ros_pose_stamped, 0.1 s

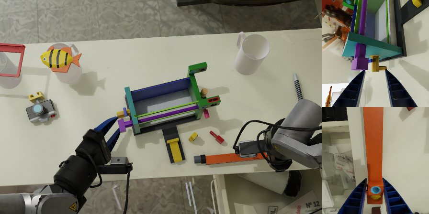R 324 -278 22, -3 -3 -100, 99 11 -3, 31. L 391 165 62, 81 -46 -37, -49 -17 -85, 40. Camera 138 31 1125, 28 1 -96, 2 -100 0
right_pose: {position: {x: 0.3240, y: -0.2780, z: 0.0218}, orientation: {x: 0.668, y: 0.744, z: -0.020, w: 0.000}}
right_gripper: {position: 0.0312}
left_pose: {position: {x: 0.3906, y: 0.1653, z: 0.0624}, orientation: {x: -0.553, y: 0.618, z: -0.530, w: 0.180}}
left_gripper: {position: 0.0403}

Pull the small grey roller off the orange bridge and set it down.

right_pose: {position: {x: 0.3231, y: -0.2764, z: 0.0275}, orientation: {x: 0.668, y: 0.744, z: -0.020, w: 0.000}}
right_gripper: {position: 0.0115}
left_pose: {position: {x: 0.3905, y: 0.1651, z: 0.0626}, orientation: {x: -0.553, y: 0.618, z: -0.530, w: 0.179}}
left_gripper: {position: 0.0415}
